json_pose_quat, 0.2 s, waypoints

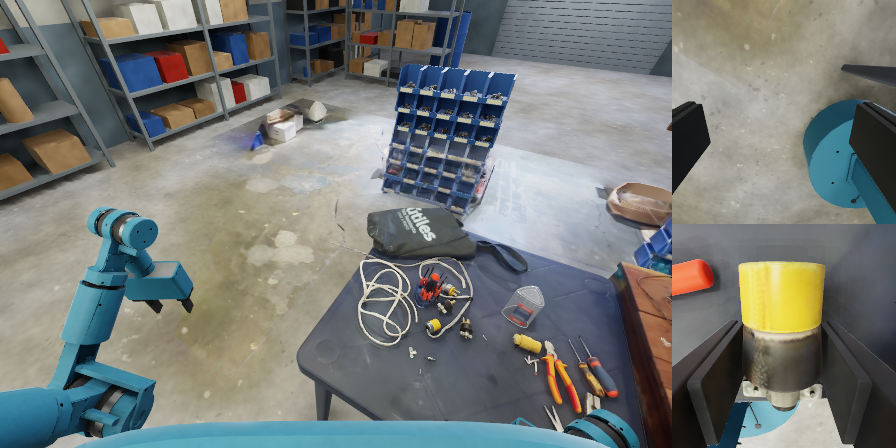R 178 -388 27, 1 1 -100, -57 -82 -1, 34. L 478 415 181, 5 -2 -100, 0 -100 2, 72. Base. Camera 59 2 823, 75 0 -66, 0 -100 0
{"right": {"position": [0.178, -0.388, 0.027], "rotation": [0.006, -0.954, 0.301, -0.002], "gripper": 0.034}, "left": {"position": [0.478, 0.415, 0.181], "rotation": [0.010, 1.000, 0.001, 0.025], "gripper": 0.072}, "base": [0.000, 0.000, 0.000]}

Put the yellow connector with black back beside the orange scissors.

{"right": {"position": [0.178, -0.390, 0.023], "rotation": [0.002, -0.954, 0.300, -0.001], "gripper": 0.000}, "left": {"position": [0.478, 0.415, 0.180], "rotation": [0.009, 1.000, 0.002, 0.023]}}
